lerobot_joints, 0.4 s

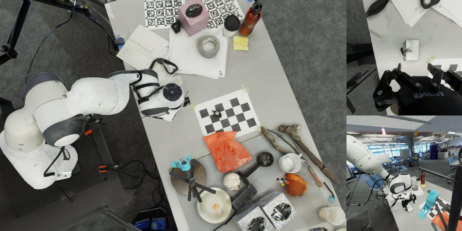R joints 19 28 -16 -124 15 152 87, 570 18 69, 3 1 -100, 100 -8 2, 87. Camera 470 -233 1465, 6 16 -99, 92 -38 -1
{"j1.pos": 18.7, "j2.pos": 27.6, "j3.pos": -16.2, "j4.pos": -124.2, "j5.pos": 15.3, "j6.pos": 151.8, "j7.pos": 86.8, "grip.pos": 100}

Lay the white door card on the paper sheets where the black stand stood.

{"j1.pos": 23.8, "j2.pos": 10.6, "j3.pos": -21.7, "j4.pos": -131.2, "j5.pos": 5.4, "j6.pos": 140.8, "j7.pos": 94.4, "grip.pos": 100}
